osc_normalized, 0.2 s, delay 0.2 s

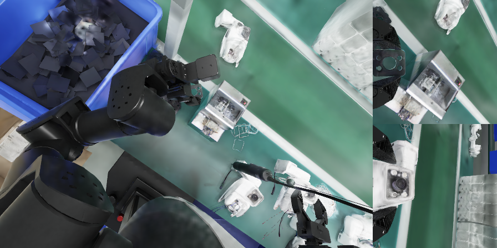R 335 -399 157, 86 15 -49, 18 -98 0, 77. L 384 167 175, 44 -44 -78, -73 -69 -2, 49. Camera 162 200 752, 18 -11 -98, 57 -80 20

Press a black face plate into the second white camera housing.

[0.255, 0.203, -0.027, -0.003, 0.009, 0.116, 0.23, 0.304, -0.083, 0.061, -0.015, -0.020, 0.088, 0.08]
